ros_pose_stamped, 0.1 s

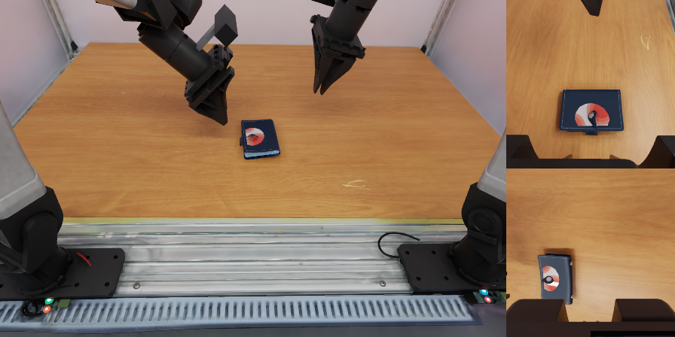R 304 -117 131, 14 27 -95, 6 -96 -26, 11. L 298 73 77, 3 -70 -71, -100 -6 2, 42. Camera -196 31 425, 70 -3 -71, -3 -100 2
right_pose: {position: {x: 0.3042, y: -0.1168, z: 0.1315}, orientation: {x: -0.988, y: -0.019, z: -0.071, w: 0.134}}
right_gripper: {position: 0.0112}
left_pose: {position: {x: 0.2977, y: 0.0727, z: 0.0766}, orientation: {x: 0.675, y: -0.633, z: 0.270, w: 0.265}}
left_gripper: {position: 0.0424}

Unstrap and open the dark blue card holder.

right_pose: {position: {x: 0.3011, y: -0.0967, z: 0.1219}, orientation: {x: -0.988, y: -0.016, z: -0.029, w: 0.153}}
right_gripper: {position: 0.0000}
left_pose: {position: {x: 0.2989, y: 0.0730, z: 0.0755}, orientation: {x: 0.677, y: -0.633, z: 0.268, w: 0.263}}
left_gripper: {position: 0.0425}
